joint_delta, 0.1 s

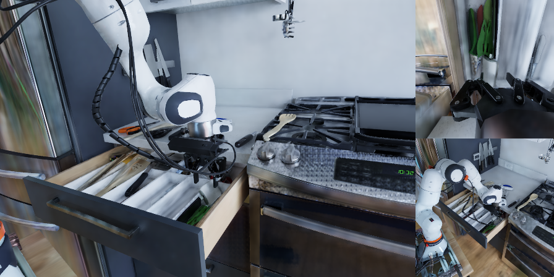R joints 15 27 -13 -125 14 152 -24, 554 13 -90, 0 0 -100, -25 97 0, 68. Camera 39 -502 318, 68 65 -33, 68 -73 -6

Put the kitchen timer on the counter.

R500499500497500504499459
